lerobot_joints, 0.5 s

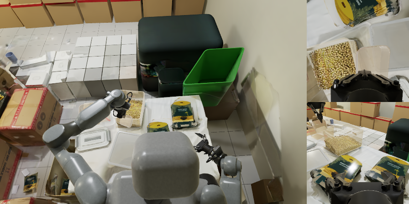R joints 79 -72 -111 131 9 -25 -59, 351 -251 224, 71 51 -49, 62 -78 7, 89. L joints -23 -48 59 -90 8 23 82, 526 181 223, 10 -2 -99, -91 40 -10, 3. Camera -81 -16 1346, 54 -1 -84, -5 -100 -2
{"right_j1.pos": 78.6, "right_j2.pos": -72.1, "right_j3.pos": -111.3, "right_j4.pos": 130.6, "right_j5.pos": 8.8, "right_j6.pos": -25.3, "right_j7.pos": -59.3, "right_grip.pos": 100, "left_j1.pos": -23.3, "left_j2.pos": -47.9, "left_j3.pos": 59.3, "left_j4.pos": -90.1, "left_j5.pos": 8.0, "left_j6.pos": 23.3, "left_j7.pos": 81.9, "left_grip.pos": 3}

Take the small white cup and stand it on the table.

{"right_j1.pos": 85.4, "right_j2.pos": -69.3, "right_j3.pos": -128.2, "right_j4.pos": 132.5, "right_j5.pos": 3.2, "right_j6.pos": -26.1, "right_j7.pos": -53.1, "right_grip.pos": 100, "left_j1.pos": -24.8, "left_j2.pos": -64.3, "left_j3.pos": 63.8, "left_j4.pos": -89.2, "left_j5.pos": 3.3, "left_j6.pos": 28.4, "left_j7.pos": 80.1, "left_grip.pos": 0}
